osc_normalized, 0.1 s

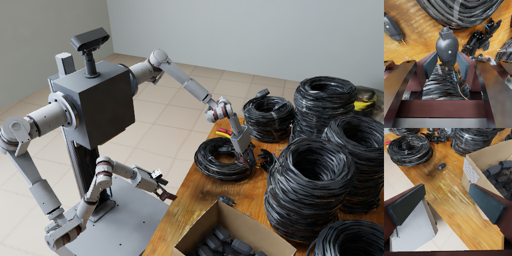R 529 -85 233, 33 62 -71, 88 -47 0, 77. L 664 314 172, 24 29 -93, 1 95 30, 39. Base. Camera 1117 -757 1133, -49 67 -56, 81 59 0

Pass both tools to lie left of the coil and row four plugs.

[0.000, 0.000, 0.000, 0.000, 0.000, 0.000, -0.99, -0.097, -0.163, -0.279, -0.010, -0.015, 0.001, 1.00, 0.000, 0.000, 0.000]
